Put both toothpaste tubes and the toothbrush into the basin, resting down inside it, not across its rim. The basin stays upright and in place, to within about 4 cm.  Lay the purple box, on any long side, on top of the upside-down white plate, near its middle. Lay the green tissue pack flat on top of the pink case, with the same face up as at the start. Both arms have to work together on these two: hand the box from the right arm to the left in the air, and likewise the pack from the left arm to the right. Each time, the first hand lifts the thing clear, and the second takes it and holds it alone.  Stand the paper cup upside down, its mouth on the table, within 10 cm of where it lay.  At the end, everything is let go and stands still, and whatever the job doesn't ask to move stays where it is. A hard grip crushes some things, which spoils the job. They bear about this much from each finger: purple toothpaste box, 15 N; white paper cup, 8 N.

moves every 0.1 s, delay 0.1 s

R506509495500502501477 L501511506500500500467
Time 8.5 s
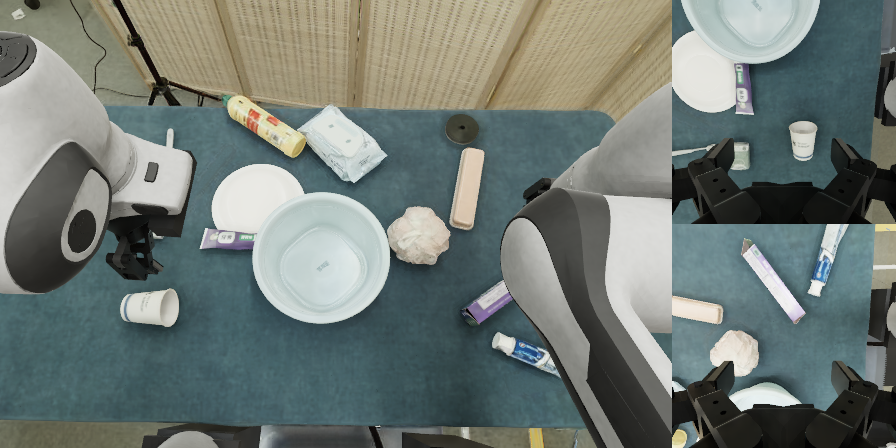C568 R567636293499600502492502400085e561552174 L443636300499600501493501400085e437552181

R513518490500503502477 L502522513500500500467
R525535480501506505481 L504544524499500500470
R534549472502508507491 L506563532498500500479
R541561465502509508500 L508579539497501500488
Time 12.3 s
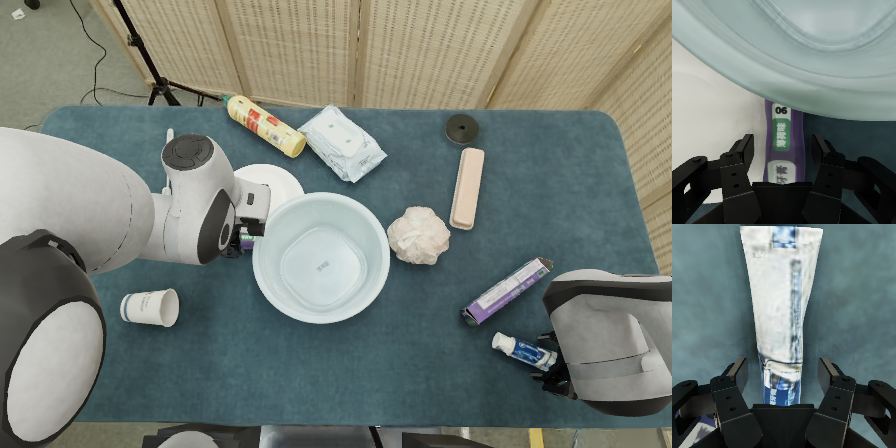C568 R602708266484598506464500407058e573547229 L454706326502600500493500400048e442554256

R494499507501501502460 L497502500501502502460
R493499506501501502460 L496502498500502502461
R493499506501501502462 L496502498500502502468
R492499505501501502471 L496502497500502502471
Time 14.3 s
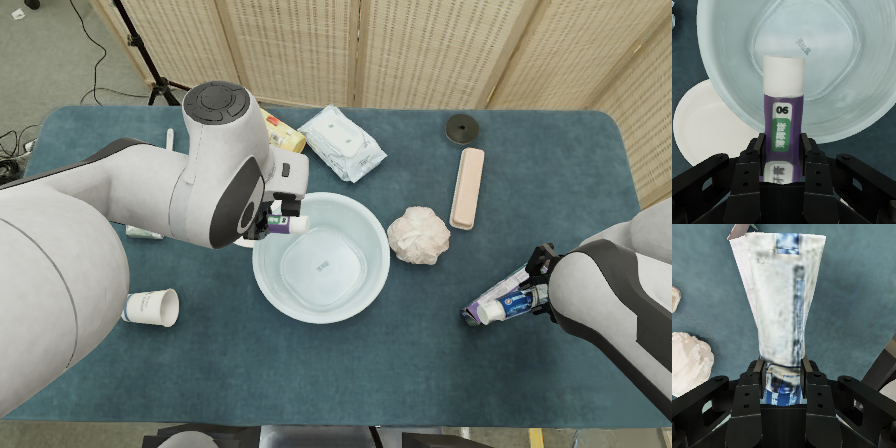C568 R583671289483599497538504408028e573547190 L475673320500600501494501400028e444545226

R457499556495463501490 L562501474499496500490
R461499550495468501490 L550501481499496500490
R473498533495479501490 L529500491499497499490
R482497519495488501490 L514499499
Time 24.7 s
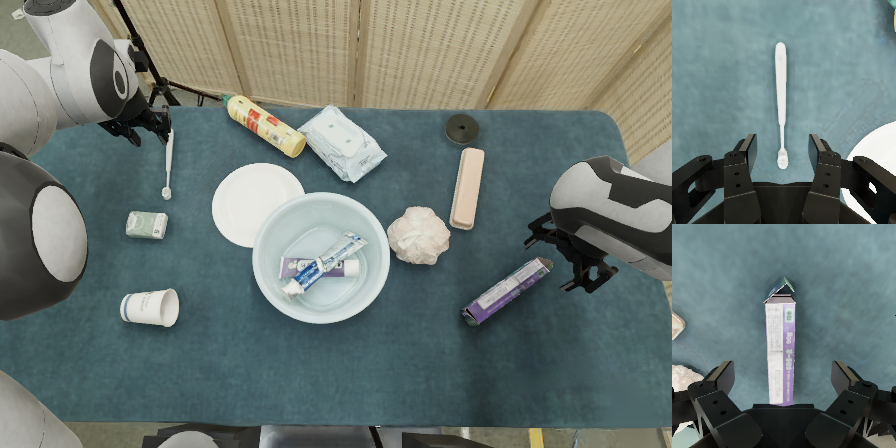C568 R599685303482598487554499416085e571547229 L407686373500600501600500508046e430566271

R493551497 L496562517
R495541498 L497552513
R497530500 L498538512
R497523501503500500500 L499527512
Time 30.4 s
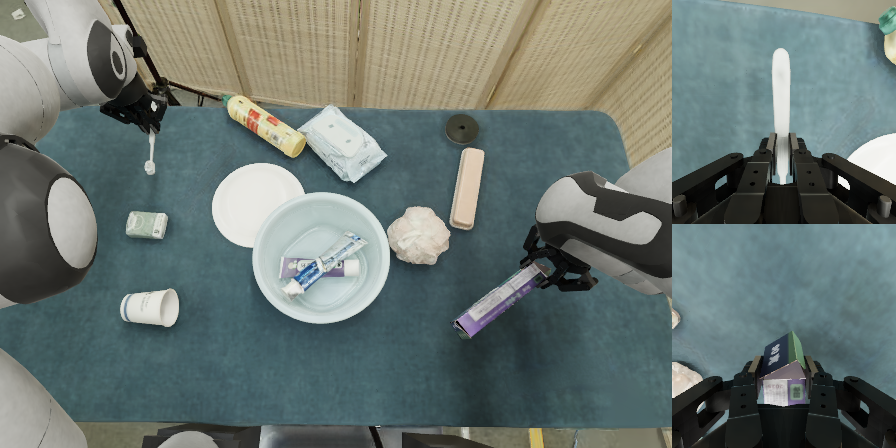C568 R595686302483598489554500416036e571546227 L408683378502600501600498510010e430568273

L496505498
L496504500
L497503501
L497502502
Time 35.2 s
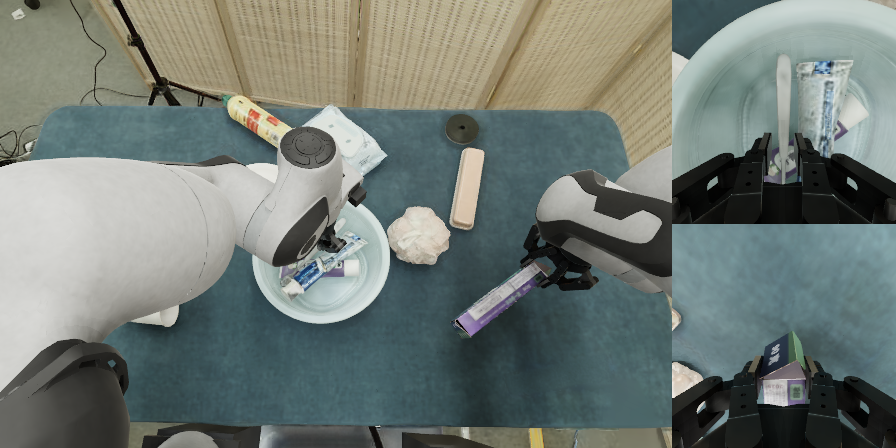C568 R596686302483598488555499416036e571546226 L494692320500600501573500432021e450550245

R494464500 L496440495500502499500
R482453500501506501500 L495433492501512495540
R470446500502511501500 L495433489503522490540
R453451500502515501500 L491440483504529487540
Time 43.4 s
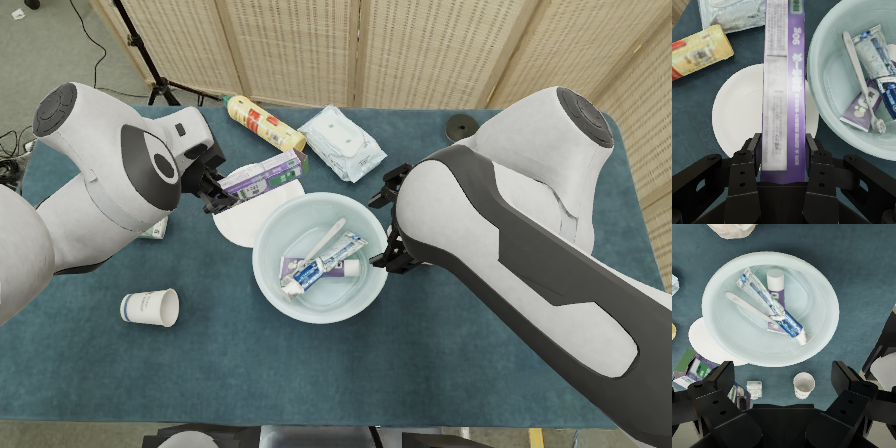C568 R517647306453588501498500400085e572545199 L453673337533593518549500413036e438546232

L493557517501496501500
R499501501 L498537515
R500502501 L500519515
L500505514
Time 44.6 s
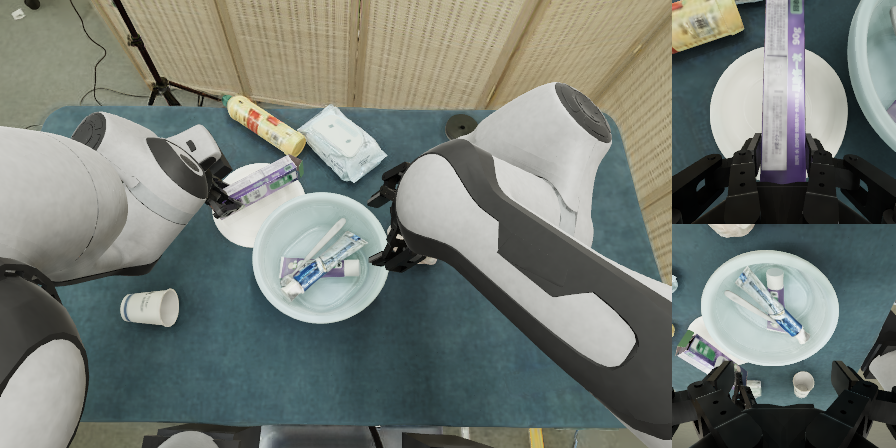C568 R517647307453588500499499400085e572545200 L451689342532593520553500415036e443551249

hold
hold
hold
hold
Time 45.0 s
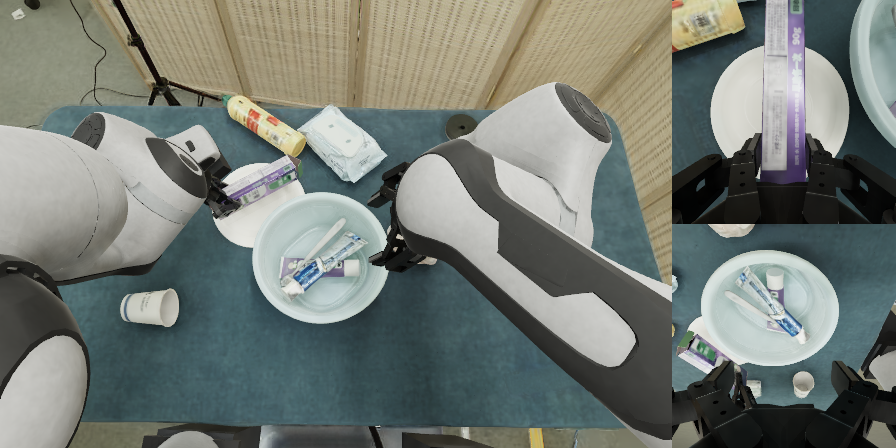C568 R517647307453588500499499400085e572545200 L451689342532593520553500415036e443551250

hold
L501508502
L501517504
L501522505
L501523505
L502521506
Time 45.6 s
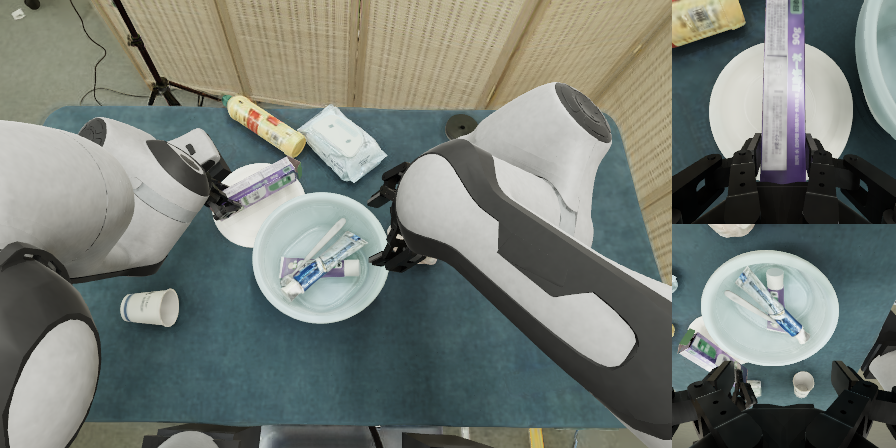C568 R517647307453588500499499400085e572545200 L450692342532592520554500416036e443552252

L503517506
L503511505
L503506504
L502502503500500501528
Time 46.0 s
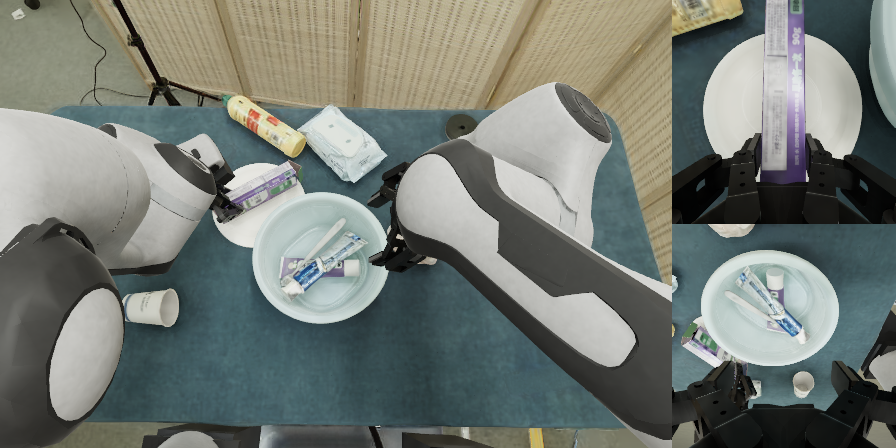C568 R517647307453588500499499400085e572545200 L450697343532593520554499416036e444555257

L502500502501500500528
L502500502500500500525
L502500501500500500516
L497488496500500500508
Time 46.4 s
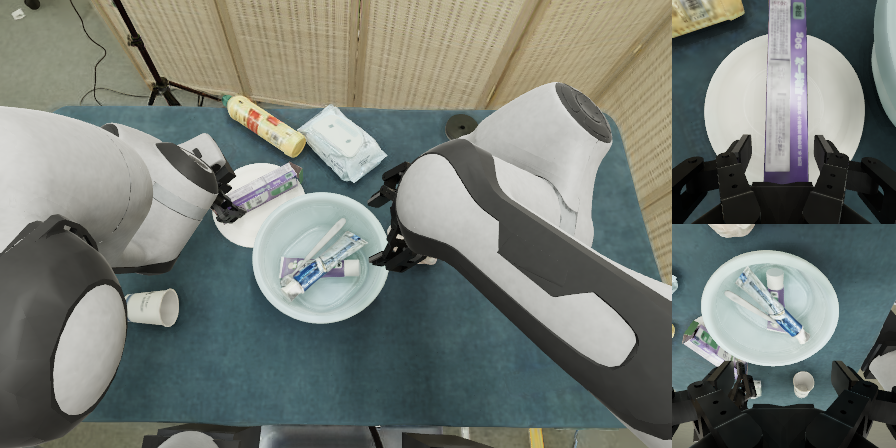C568 R517647307453588500499500400085e572545200 L451698344532593520554500416060e444555257

L492477492
L478457485500504500500
L466440477500508499500
L446439472499514496522
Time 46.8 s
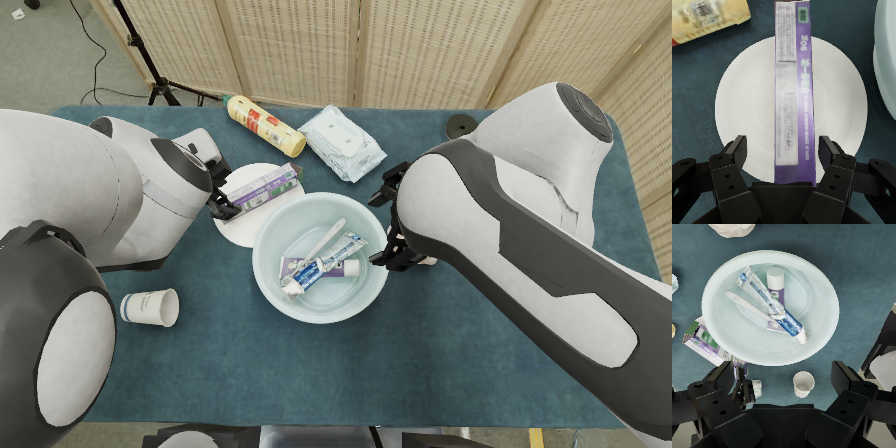C568 R517647307453588500498500400085e572545200 L446691345531593520550503413063e441553253

L431444469499519494522
L419463471498523494519
L414481476499526494510
L413494484498527495500
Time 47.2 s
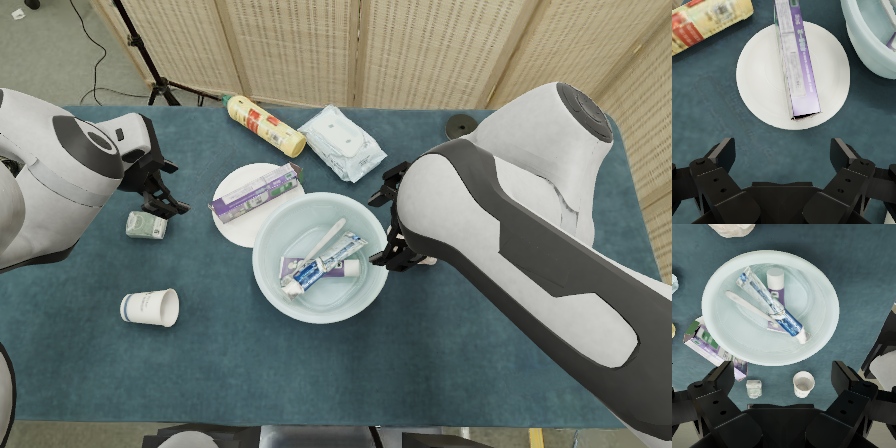C568 R517647307453588500498500400085e572545200 L426678340538591516535502406084e434549244

L414502491498528496500
L416511496497528497500
L418518498497528497500
L436528499496523498500
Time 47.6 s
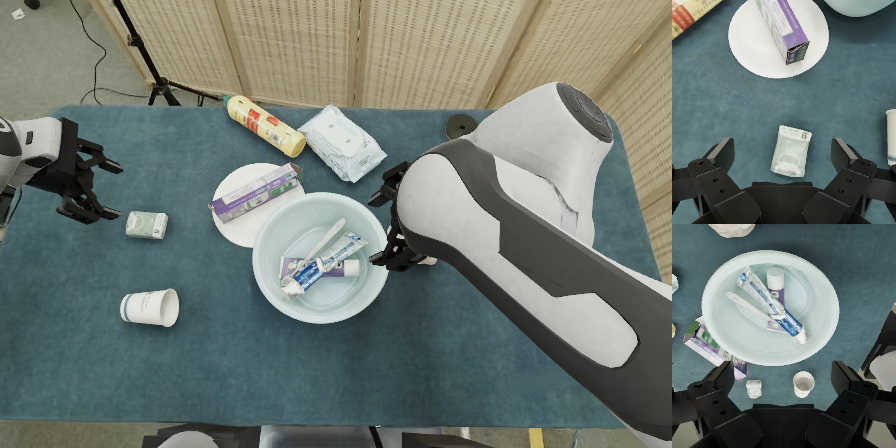C568 R517647307453588500498500400085e572545200 L397677337545589507508504400085e426554252

L454535499495518498500
L475528498495512499500
L490517497495508499500
L497505497496505499500
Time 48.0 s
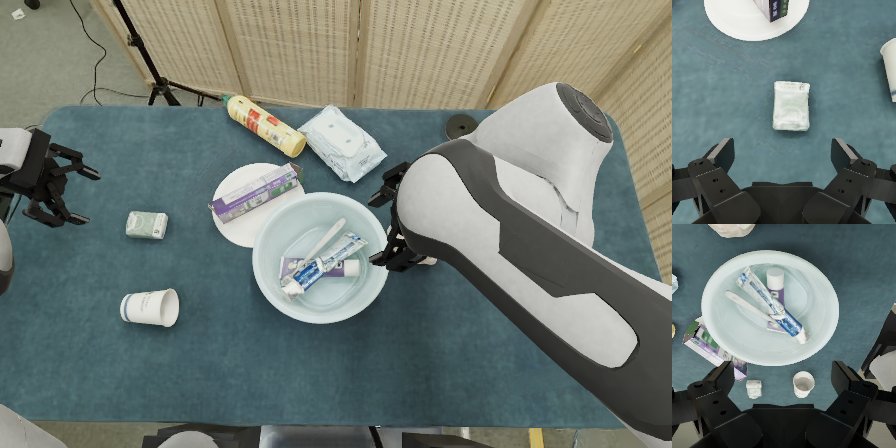C568 R517647307453588500498500400085e572545200 L386685338546589500495503400085e421560262

L500496496497503499500
L500493495497503499500
L500494493497502499500
L499496493497502500500
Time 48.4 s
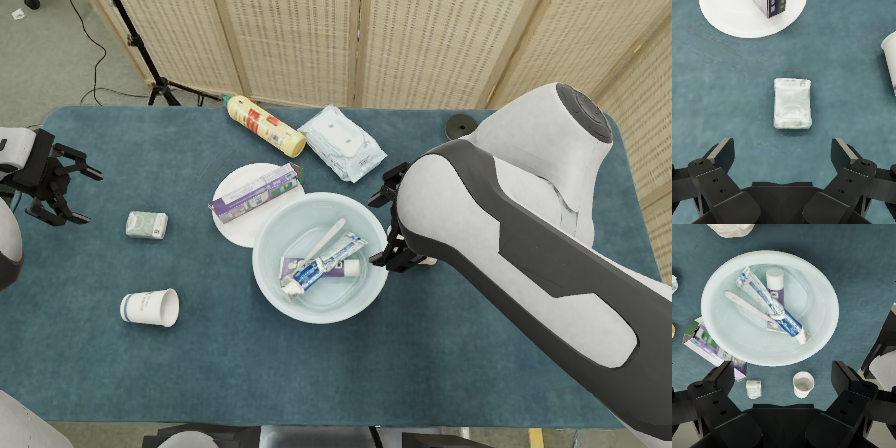C568 R517647307453588500498500400085e572545199 L386686339547588498493502400085e421562265

L498497493
L498498495
L499498497
hold
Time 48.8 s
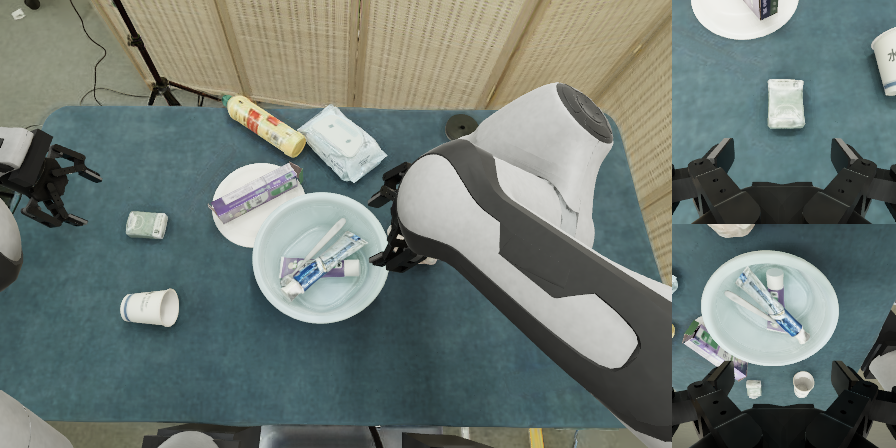C568 R517647307453588500498500400085e572545199 L385686337547588496491500400085e421562265

hold
L502499500
L502499500
L502499500
L502499500
L502499500
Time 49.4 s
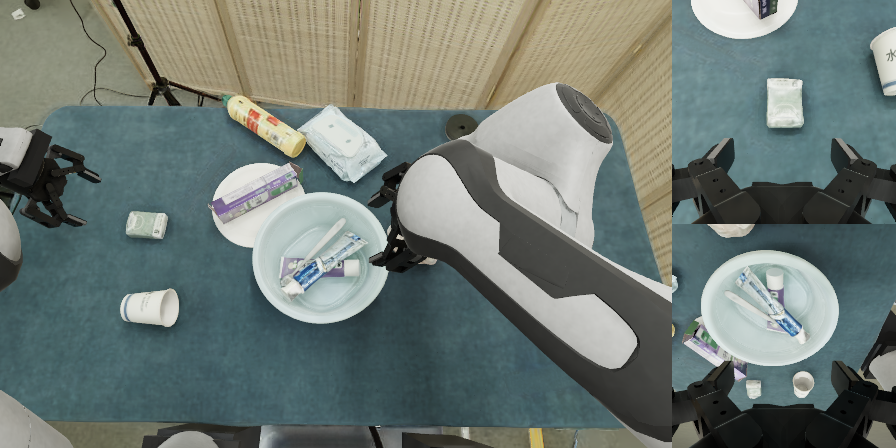C568 R517647307453588500499500400085e572545199 L385685337547588496491500400085e421562265

hold
hold
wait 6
L507513499
L513526500
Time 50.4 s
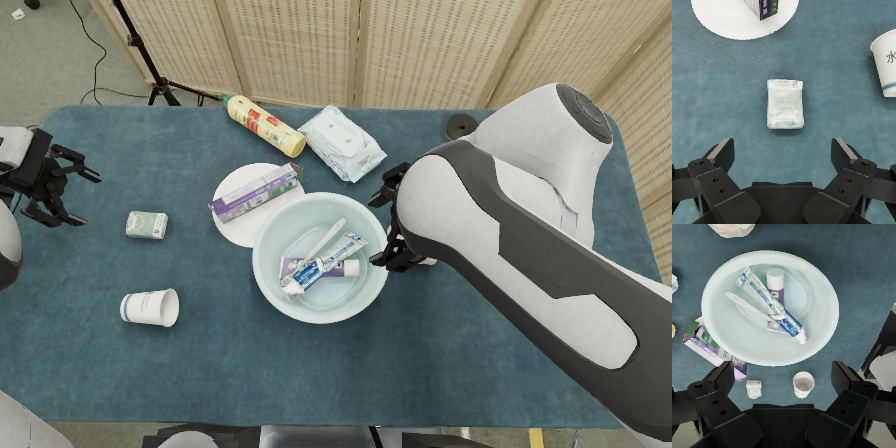C568 R517647307453588501498500400085e572545199 L386686337547588495491499400085e421562265

L520543500501499500500
L525556503
L526559505
L524557506
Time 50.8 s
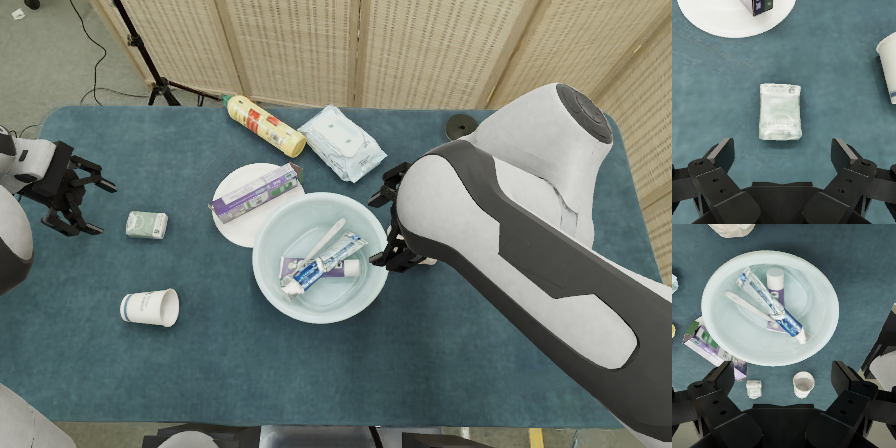C568 R517647307453588501498500400085e572545199 L391694335546588494492498400085e422563267

L517546507503500499500
L512535508503500499500
L505523508504499500500
L501514509504499500500
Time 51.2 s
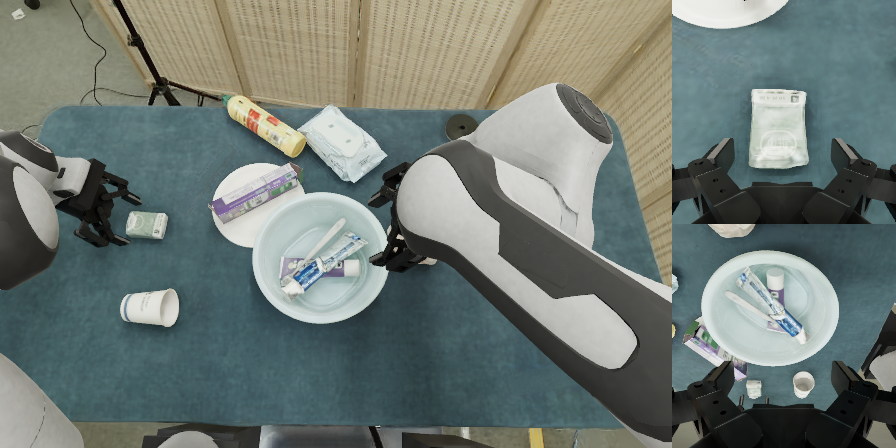C568 R517647307453588501498500400085e572545199 L397706334547588493492496400085e422568272

L499509509504499500500
L499507509504500499500
L500507508504500499460
L500506507504500499460
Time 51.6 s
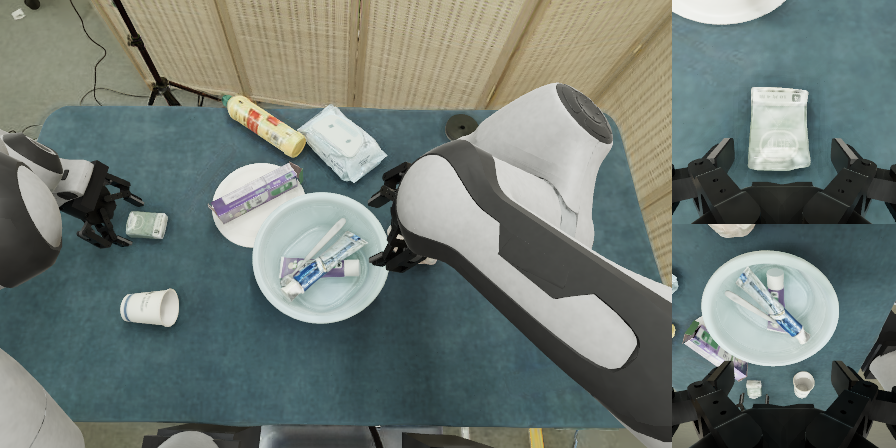C568 R517647307453588501498500400085e572545199 L397707334546588493492497400083e422568272

L500506506503500499460
L499505503502500500460
L499504502502500500460
L499503501502500500460
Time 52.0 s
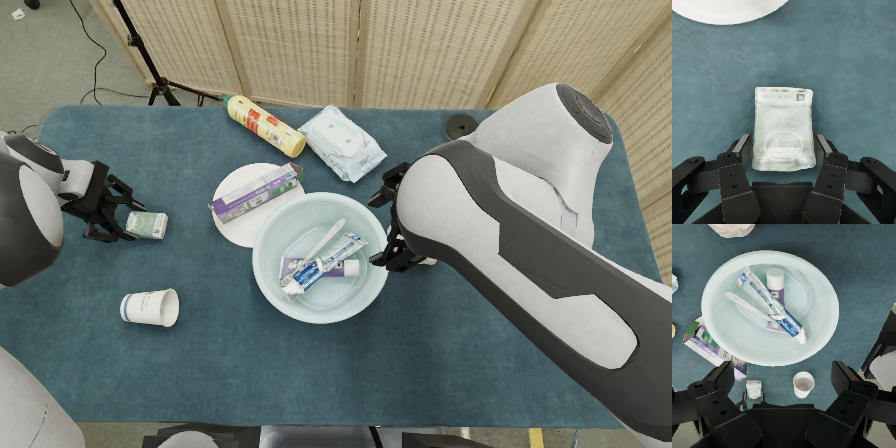C568 R517647307453588501498500400085e572545199 L398708335547588495492499400050e422568273

L500503500501500499460
L500503499501500499460
L500491499501500499460
L500479499501500499460
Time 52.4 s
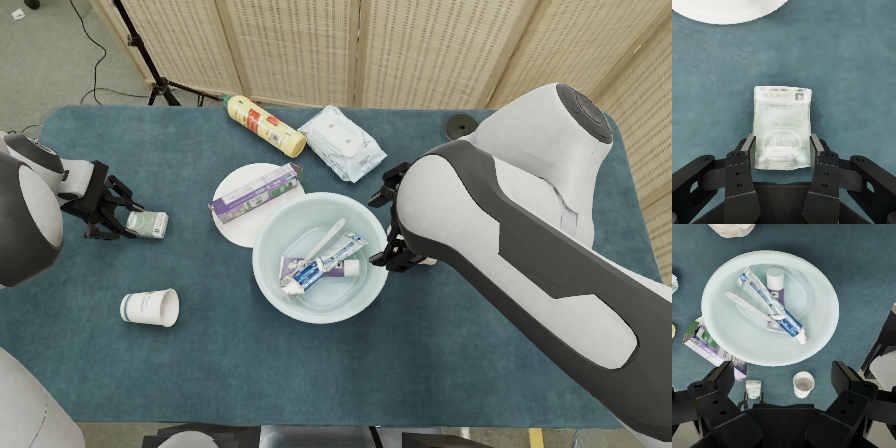C568 R517647307453588501498500400085e572545199 L397708335546588495492499400044e422568272

L502456499
L505435497
L511421492
L518414488
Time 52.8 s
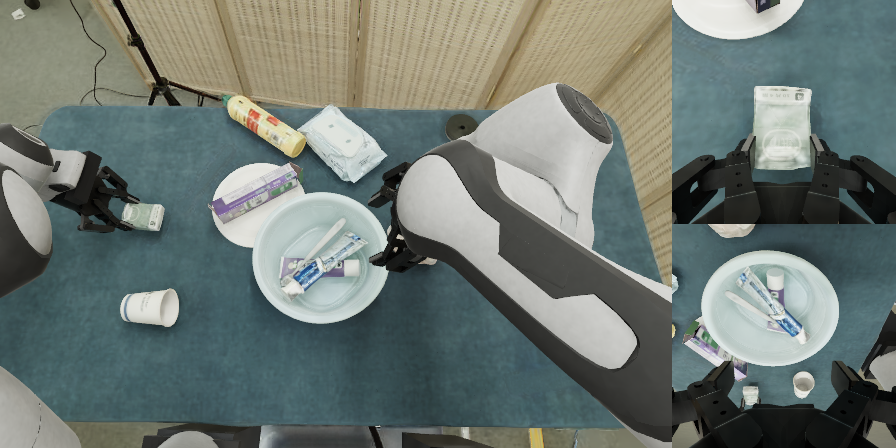C568 R517647307453588501498500400085e572545199 L398699337547588497492501400044e423564268

L522426484
L525441482
L518464483
L511482485497499501490
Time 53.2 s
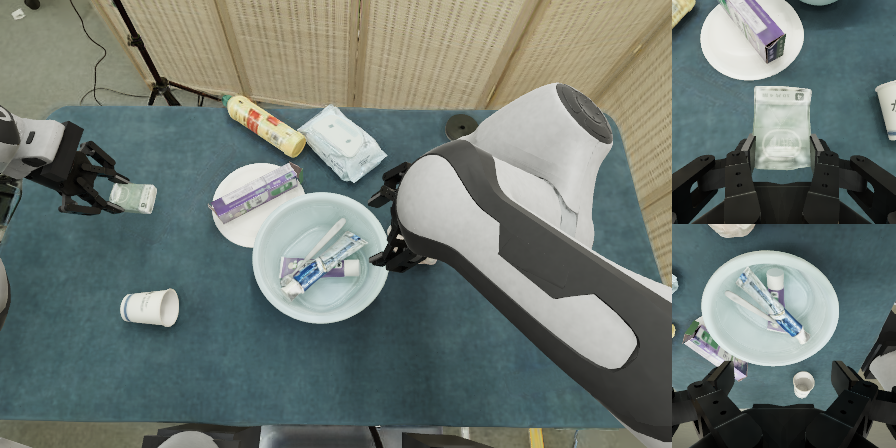C568 R517647307453588501498500400085e572545199 L403678337547588499492503400044e426555255

L504494487497499501490
L501498489497499501490
L499499491497499501490
L499498493497499501490
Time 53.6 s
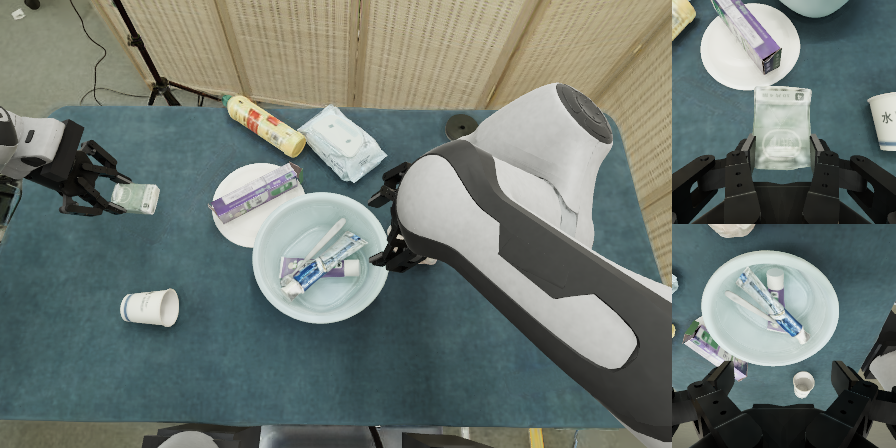C568 R517647307453588501498500400085e572545199 L405675335548588498492502400044e427553251

L499497495
L500496496
L501497497
L501498498
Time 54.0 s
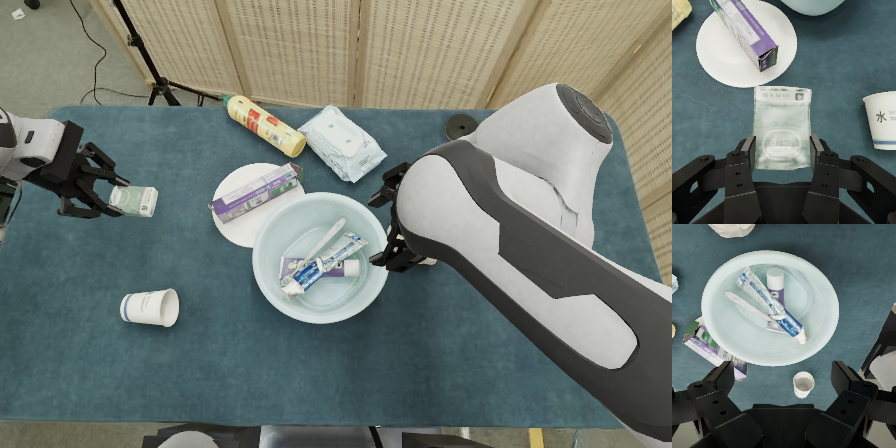C568 R517647307453588501498500400085e572545199 L404675334547588497493500400044e427552251

hold
hold
hold
hold
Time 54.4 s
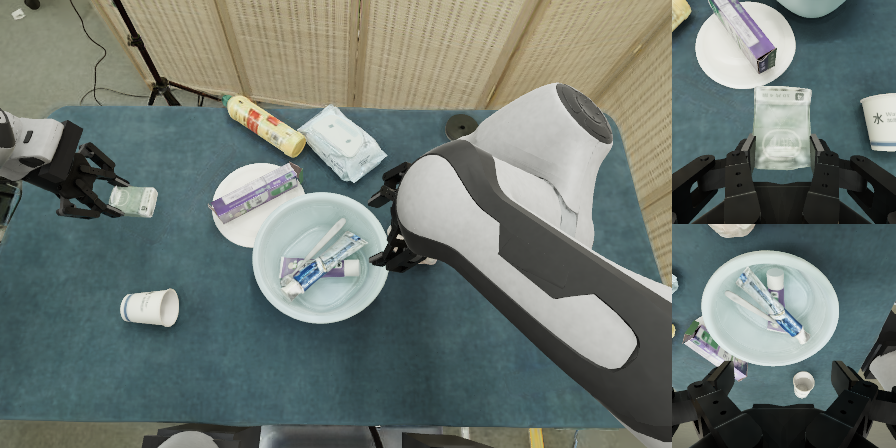C568 R517647307453588501498500400085e572545199 L405675333547588497493500400044e427552250

hold
L512496497
L525492494
L548485487
L566479482501499501490
L580477477
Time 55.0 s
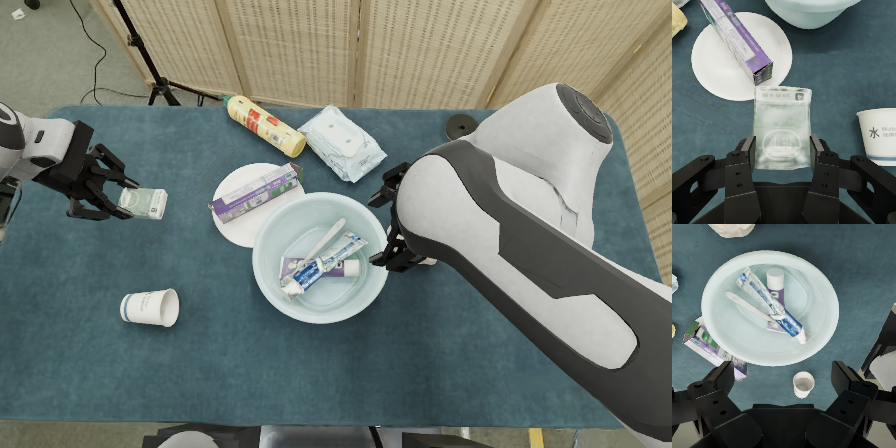C568 R517647307453588501498500400085e572545199 L412673331548588495493498400044e429550246

L587477474503497502490
L589481471503497502490
L589484470503496502490
L588489471503496501490
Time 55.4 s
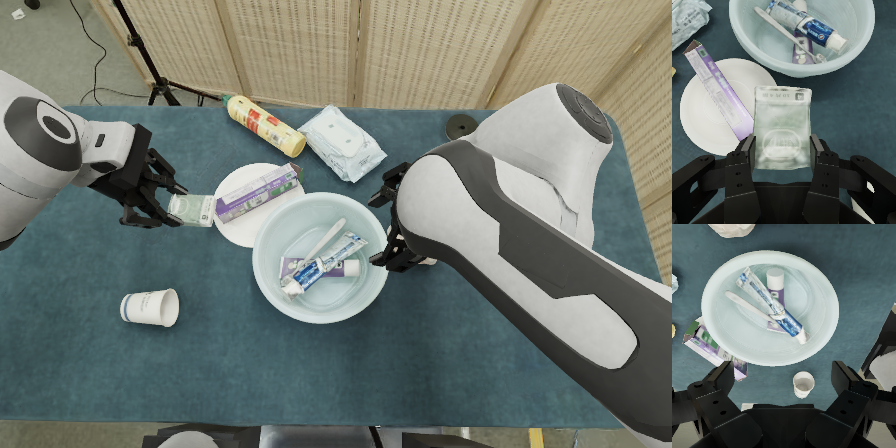C568 R517647307453588501498500400085e572545199 L439667324547588494493497400044e433546232

L589491473504495500490
L589495474504495500490
L588497475504494500490
L586498476503495500490
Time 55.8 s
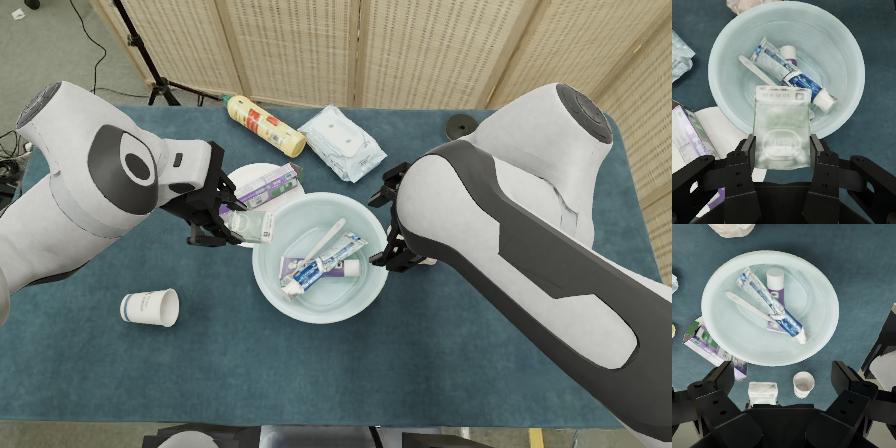C568 R517647307453588501498500400085e572545199 L466665316547588495494497400044e436544219

L583499477503495500490
L569499482503496500490
L556500487503496499490
R493511500 L533500495503496499490
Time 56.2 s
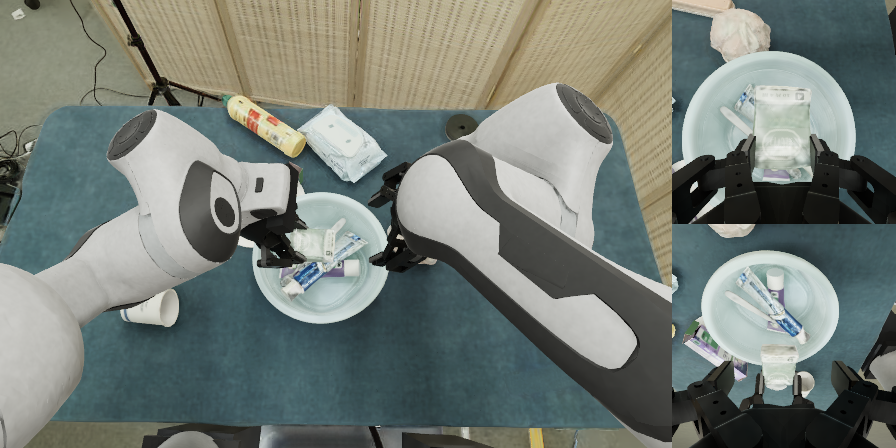C568 R517647307453588501498500400085e572545200 L491664307546589496495498400044e438544214

R487523500 L515500501502496499490
R479537500 L504500505502497499490
R474548500 L501500506502497499490
R475546501 L501500506502497499490
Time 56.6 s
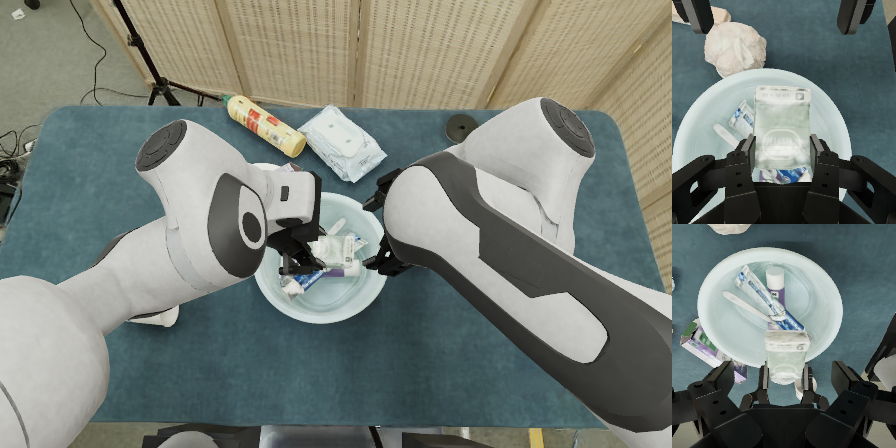C568 R514652306453588502498500400085e570545202 L497664305546589496496498400044e439544214

R479541503 L501500506502497499490
R484530504 L500500505502498499490
R487522505 L500501503
R490512505
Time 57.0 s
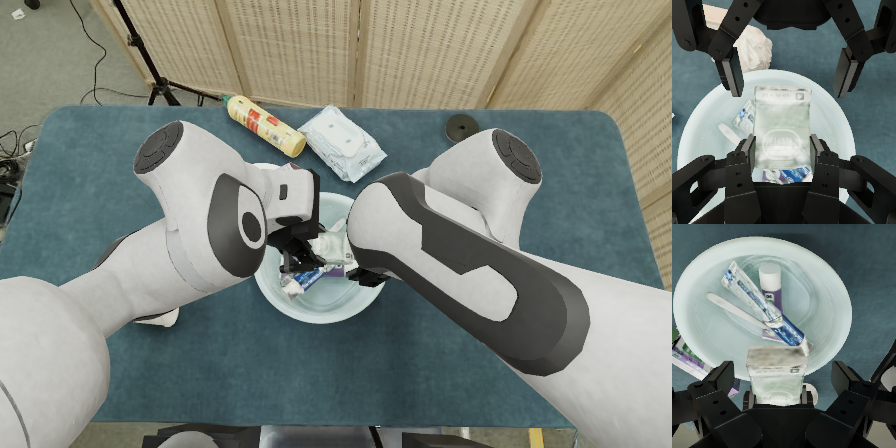C568 R508665305453588500498499400085e566544211 L497664307547588499499499400044e439544214

R493506505
R494501505501499501460
R494499505501499501460
R494499505501499501460
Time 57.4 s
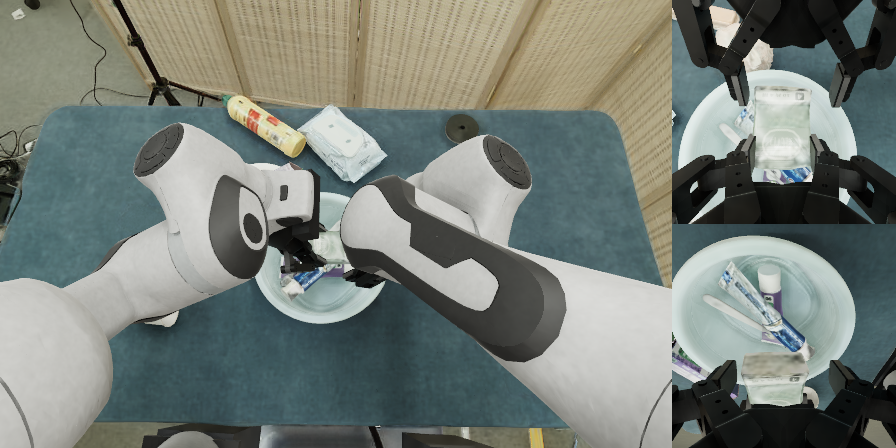C568 R508666306454589501498500400076e565544213 L497664307547588499499500400044e439544214

R494499505500499501460
R495499503500499501460
R495500500499499501460 L501498502
R497500499499499501460 L503498500
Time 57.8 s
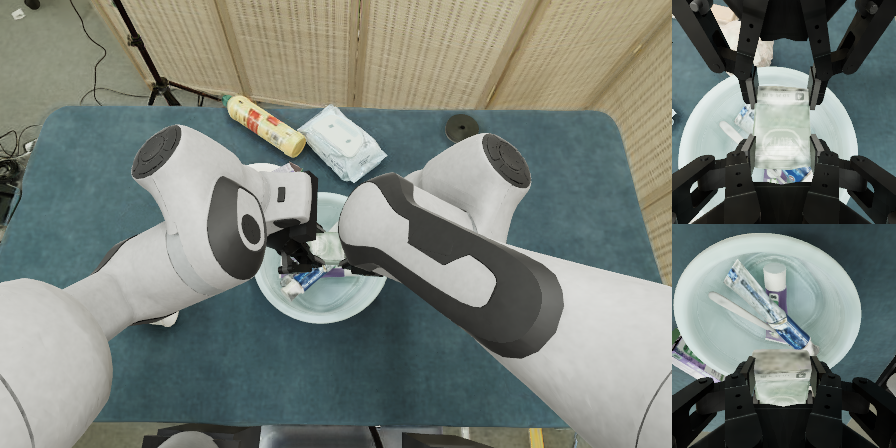C568 R507666307453588502498501400045e564544213 L496665307547588500499500400044e439544214

R497499499499500501460 L504498500
R498499498499500500460 L504497500500500500532
R498499498 L504497500500500500532
R498499498 L504497500500500500532
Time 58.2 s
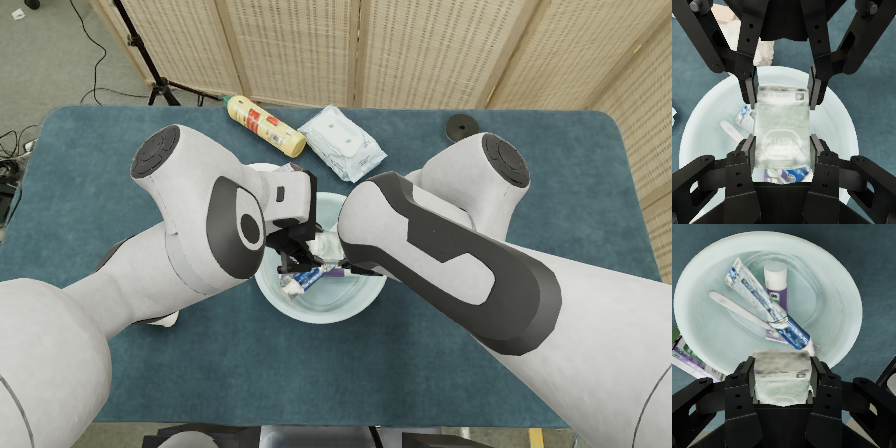C568 R507666307453588502498501400046e564544214 L496665307547588500499500400047e439544214

L503498500499500500524
R503499501 L494488499499499500516
R505499502 L486478499499499500507
R518499503 L467464496
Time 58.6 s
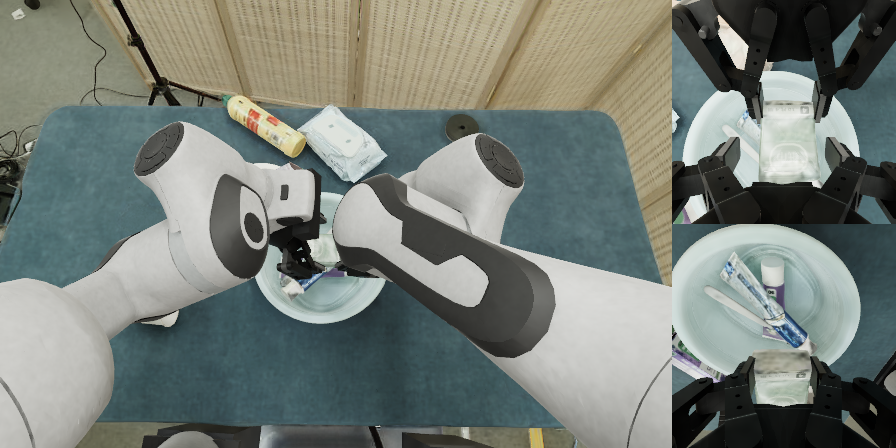C568 R506666306453588501500501400046e564544214 L498663307547588500498501400075e439544212

R531499504 L447453495
R552500512499495500490 L425461491499499499500
R570501519500488500490 L411472486499499496500
R578502534501476500490 L405493480499500495510
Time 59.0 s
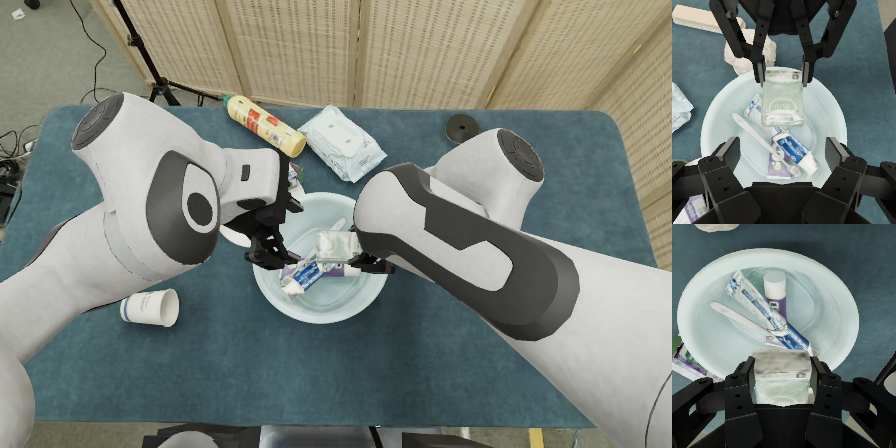C568 R514666308452588499499499400046e565544215 L485651308549587500498501400075e436545203

R580505548502467499490 L403510475499501494510
R575510560502461498490 L405521472499502494507
R570516568501458497490 L408524471499503493500
R567520571500456496490 L410524472499503493500
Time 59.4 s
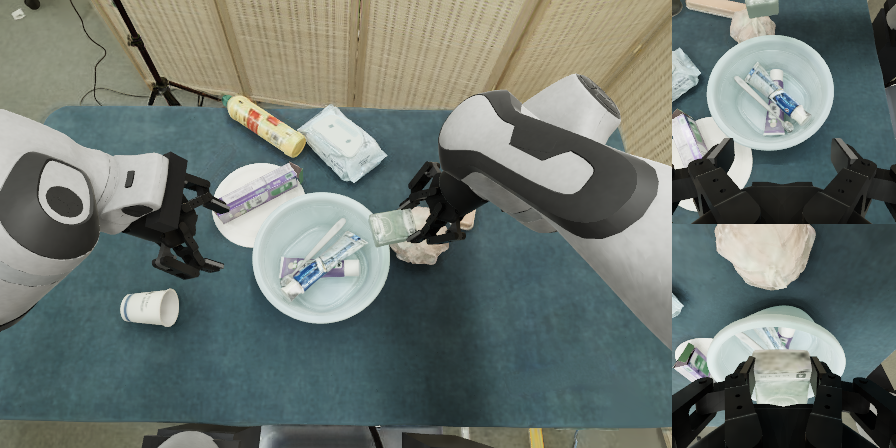C568 R537664320452587488527502404046e565546226 L457651304556583501500501400085e432547196

R567522573499455496490 L410524474499503493500
R568522574499454496490 L410525476498503494500
R570521574499454497490 L408524479497504494500
R571524574498455497490 L407527481497504494500
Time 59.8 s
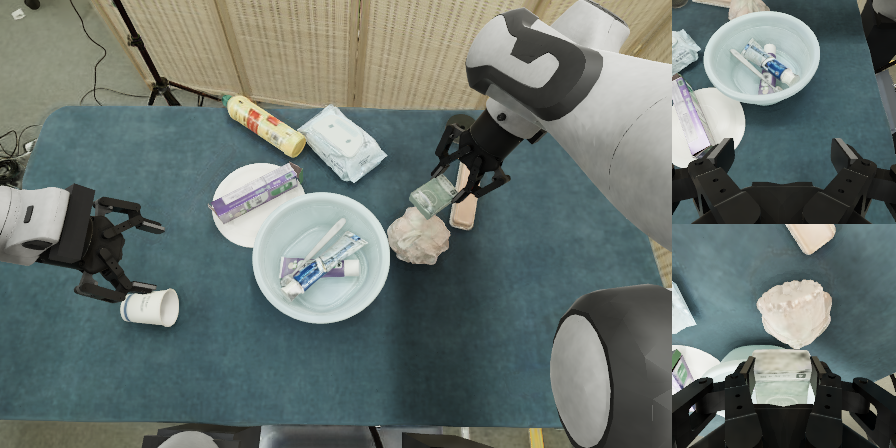C568 R556668339462588472564503423046e560557251 L432656298563578503501503400085e430547200

R570527573498455498490 L406530481496505494500
R559544563498458498490 L416544482495505494500
R549559555499461499490 L426557483494506494500
R532561539499472499490 L449561487494505495500
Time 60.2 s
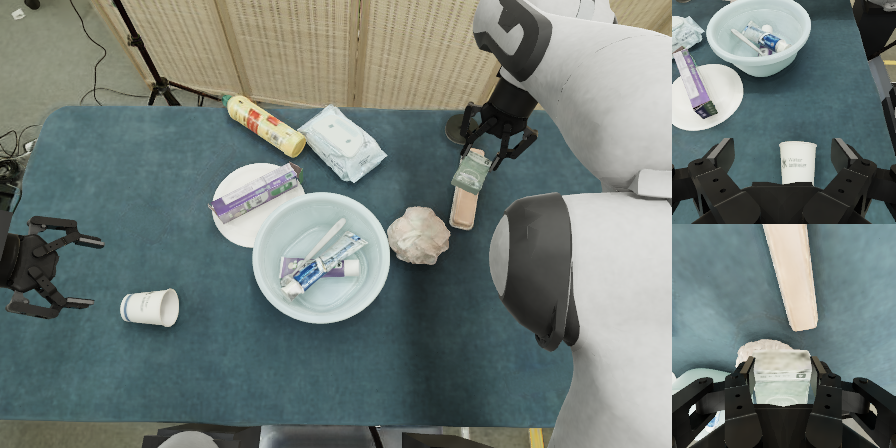C568 R574676356478588459589501455046e561576273 L407662293568573504501505400085e426546216

R520558525499483499490 L468561492495504496500
R512536515499491499490 L483545494496504498500
R510516511501494499490 L490527495497503498500
R510500510502496499490 L492513496498502499500
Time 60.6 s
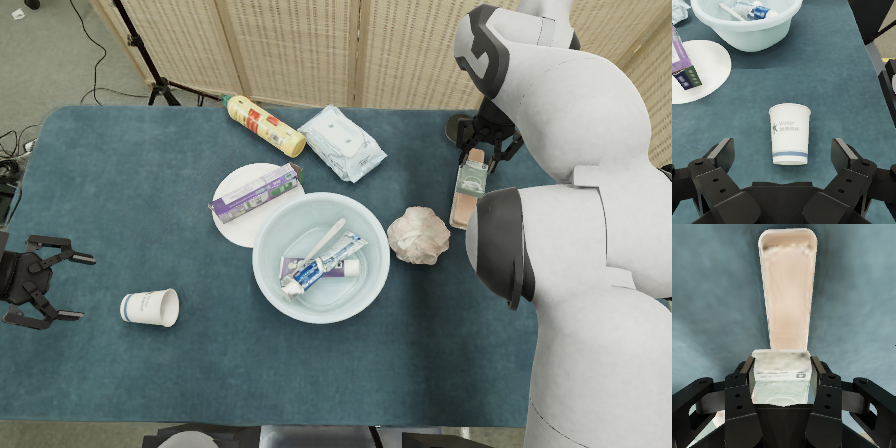C568 R578693362485587453596500470046e563592283 L398677292570571500498501400085e422548238

R509493508502497499490 L494504497
R509493506502497500490 L495501497
R509495503 L497501496
R507497501 L497502495
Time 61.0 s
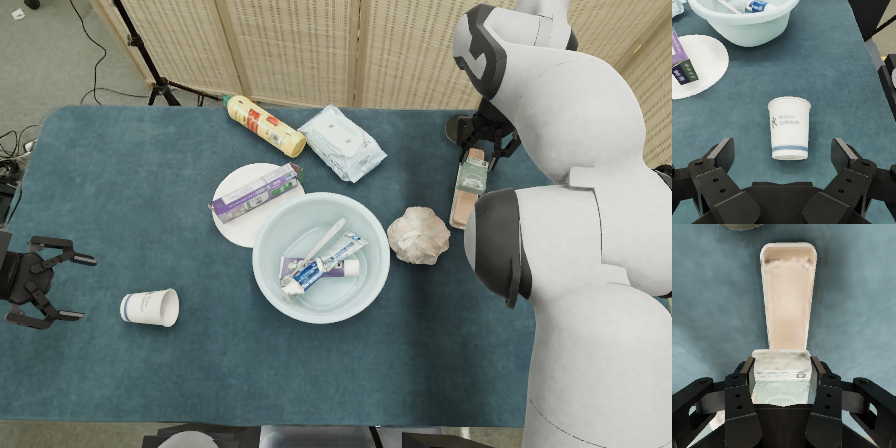C568 R579693364487588455596500472046e563593284 L397679292570571499497501400085e422550241

R504498500 L497503495
L497503496
R498499499 L498502498
R498499499
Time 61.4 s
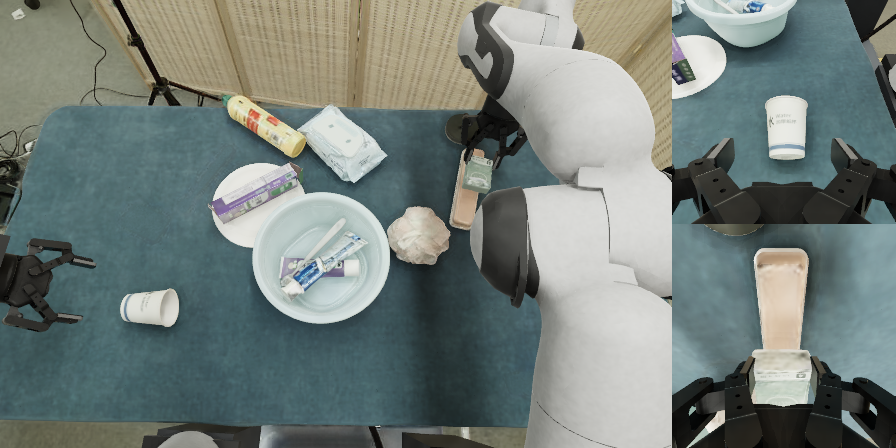C568 R581693364487588455596500473046e565593284 L397679291571571498497500400085e421550242

R498499499
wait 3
R500507500 L507508499
R500514501 L512517498
R500521502 L521529497
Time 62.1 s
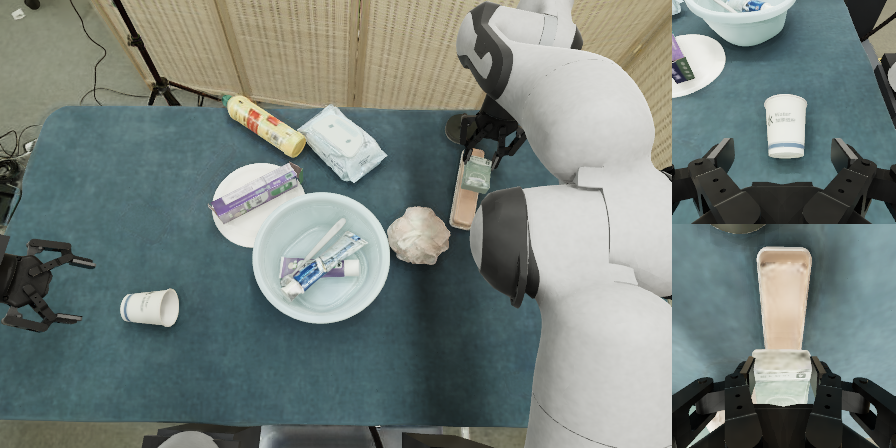C568 R581693364487588455597501474046e565594284 L397680291571570498497500400085e421551243

R500527503 L528540496
R501527504 L532546496
R501525507 L533547496
R502522509 L527539497
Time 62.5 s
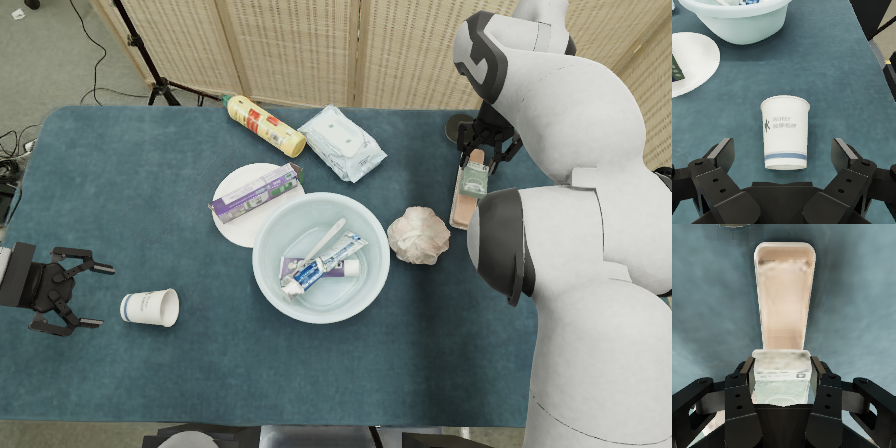C568 R580697363487587452597500474046e565595285 L403688290572569498497500400085e421552248

R502520511503501499490 L521531498
R502516511503501499490 L516523499
R502513511503501499490 L513518499500499503500
R502511510503501500490 L509513499500499503500
